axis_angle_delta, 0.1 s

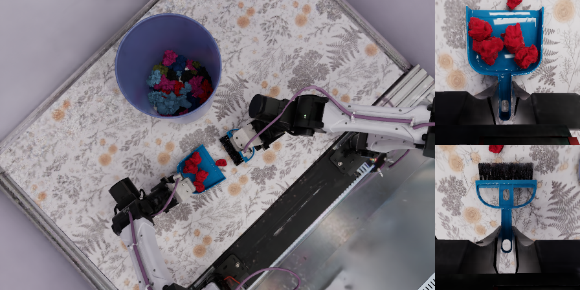R 241 -99 71, 12 49 -86, 98 -20 2, 18. L 295 180 29, -11 -70 -70, -99 17 -2, 21. Camera 271 37 970, 3 -3 -100, -70 -72 0

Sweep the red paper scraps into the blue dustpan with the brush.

right position: 0.5 1.8 -0.5; rotation: -0.55 0.71 -0.44 1.1; gripper: 0.0
left position: 0.1 0.6 -0.4; rotation: 1.00 0.02 0.00 2.4; gripper: 0.0
